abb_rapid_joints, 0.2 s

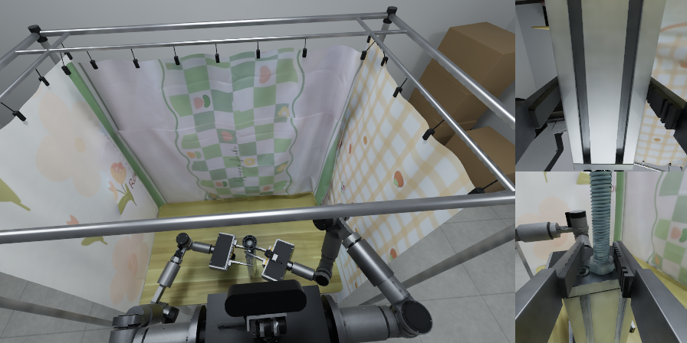R joints 0 114 -71 -111 148 -90 -27, 306 41 327, 48 87 -12, 87 -49 -1, 26. L joints -100 -85 113 -85 -98 83 -94, 303 35 229, -27 -96 -1, 96 -27 -1, 61. Camera -45 10 1294, 62 -3 -79, -8 -100 -2
T_ROB_R: MoveAbsJ [0.1,114.0,-70.8,-111.0,148.2,-89.5,-26.6], vmax, fine, tool0;
T_ROB_R: g_MoveTo 25.6;
T_ROB_L: MoveAbsJ [-100.4,-85.3,113.2,-85.4,-97.5,82.8,-93.9], vmax, fine, tool0;
T_ROB_L: g_MoveTo 60.6;

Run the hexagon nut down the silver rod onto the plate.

T_ROB_R: MoveAbsJ [0.7,113.6,-71.1,-112.8,147.8,-90.7,-27.0], vmax, fine, tool0;
T_ROB_R: g_MoveTo 45.5;
T_ROB_L: MoveAbsJ [-100.4,-85.1,113.1,-85.4,-97.8,83.0,-93.5], vmax, fine, tool0;
T_ROB_L: g_MoveTo 19.8;
